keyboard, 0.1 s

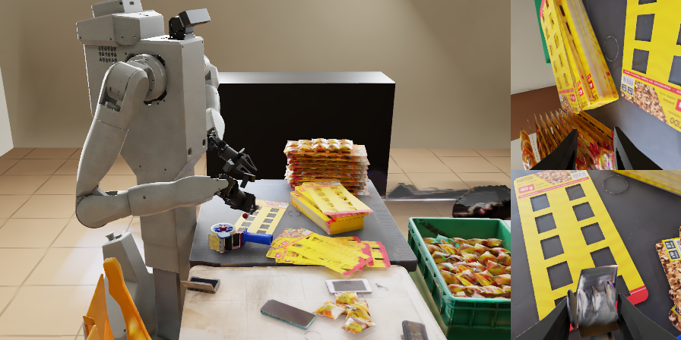R -21 812 1809, 43 67 61, 81 2 -59, 37. L -12 764 2075, 81 54 -26, -51 84 16, 29. Camera 922, 0 34 94, 100 0 0

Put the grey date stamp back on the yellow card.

R> d3 f10 w22 k1 q4 j1 x5
